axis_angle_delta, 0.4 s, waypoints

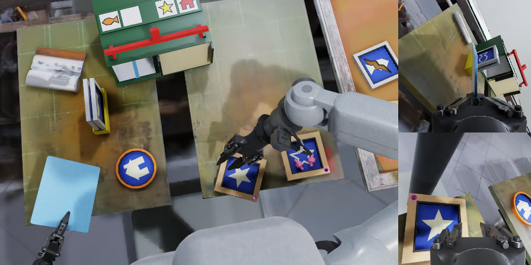R 279 -96 49, -22 59 -78, 44 77 45, 36. L 219 319 96, 85 -43 -32, 10 -46 88, 4. Camera 112 5 1153, 24 -4 -97, -18 -98 0

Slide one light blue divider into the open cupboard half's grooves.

right position: -2.4 0.1 1.3; rotation: 0.70 -0.49 -0.53 27.2; gripper: 3.7
left position: 3.6 -2.3 5.9; rotation: 0.79 0.12 -0.60 23.2; gripper: 0.0
